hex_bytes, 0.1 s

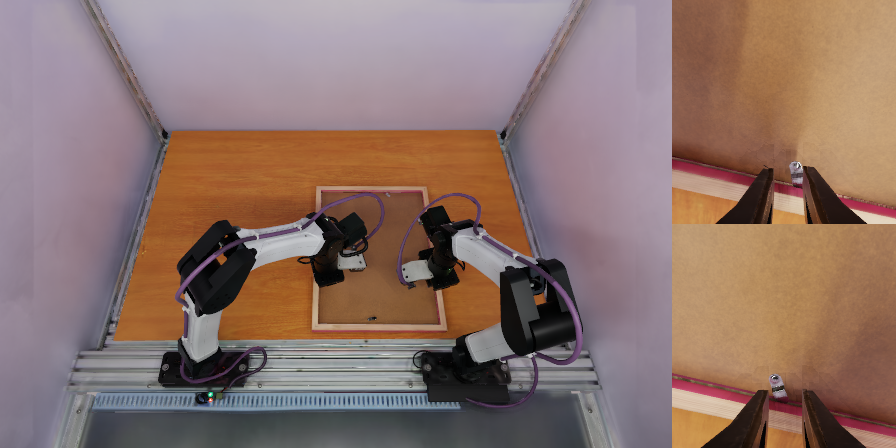R 250 927 376, -1 100 0, -28 -1 96, 16. L -17 925 383, 1 100 2, 27 1 -96, 16. Camera 967, 1 86 51, 100 -1 0

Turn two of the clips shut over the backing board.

8027FB814800800800D3F8027FD815800800800D55
